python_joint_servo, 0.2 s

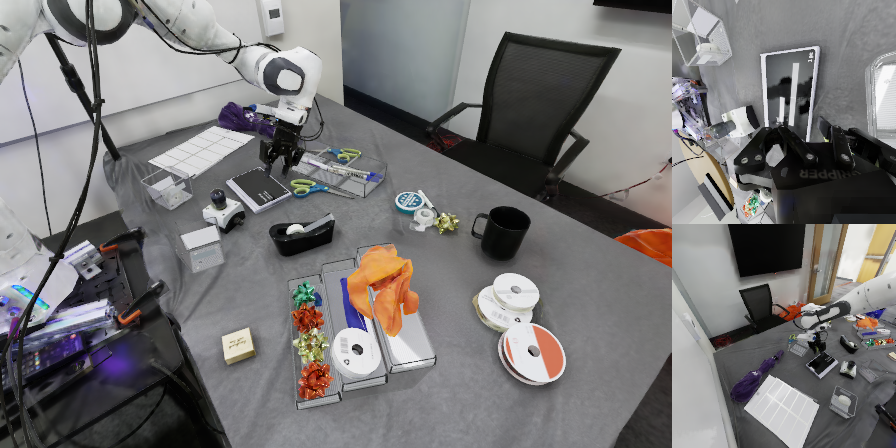R joints 17 56 -12 -75 13 102 88, 594 102 47, -47 -2 -88, 88 3 -48, 57. Camera 262 -714 603, 41 62 -67, 81 -59 -5
arm.servo_j([0.293, 0.978, -0.205, -1.314, 0.222, 1.783, 1.542])
arm.gripper.move(0.057)

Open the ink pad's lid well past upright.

arm.servo_j([0.297, 0.968, -0.206, -1.335, 0.220, 1.791, 1.541])
